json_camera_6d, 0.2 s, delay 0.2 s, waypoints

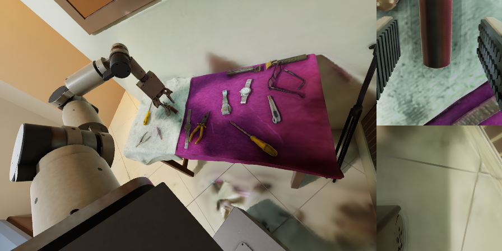R 618 553 421, 63 19 75, 64 42 -64, 76. L -94 -101 786, 44 46 77, 68 -74 5, 39. Base. Head 49 69. Camera 579, -43 -47 -77
{"right": {"position": [0.618, 0.553, 0.421], "rotation": [0.439, -0.886, -0.149, 0.639, 0.424, -0.642], "gripper": 0.076}, "left": {"position": [-0.094, -0.101, 0.786], "rotation": [-0.594, -0.499, 0.632, 0.676, -0.735, 0.055], "gripper": 0.039}, "base": [0.000, 0.000, 0.000], "head": [0.863, 1.206]}

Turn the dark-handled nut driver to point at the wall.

{"right": {"position": [0.618, 0.553, 0.421], "rotation": [0.439, -0.886, -0.148, 0.639, 0.424, -0.642], "gripper": 0.076}, "left": {"position": [-0.073, -0.080, 0.804], "rotation": [-0.593, -0.499, 0.632, 0.677, -0.734, 0.056], "gripper": 0.040}, "base": [0.000, 0.000, 0.000], "head": [0.860, 1.206]}
